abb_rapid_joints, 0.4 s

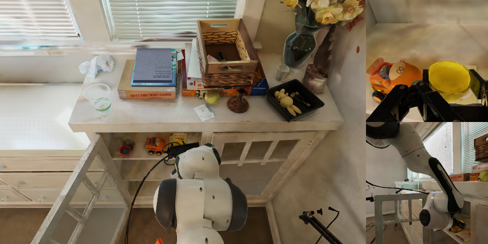R joints -23 45 9 -106 152 142 15, 737 -144 109, 92 6 -39, 2 -99 -11, 56. Camera 96 -23 1143, 59 -14 -79, -23 -97 0
MoveAbsJ [-23.5,44.5,8.5,-105.5,152.3,141.9,14.6], vmax, fine, tool0;
g_MoveTo 56.5;

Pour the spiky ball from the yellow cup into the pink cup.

MoveAbsJ [-20.5,54.5,5.6,-95.7,154.0,140.2,8.4], vmax, fine, tool0;
g_MoveTo 15.9;
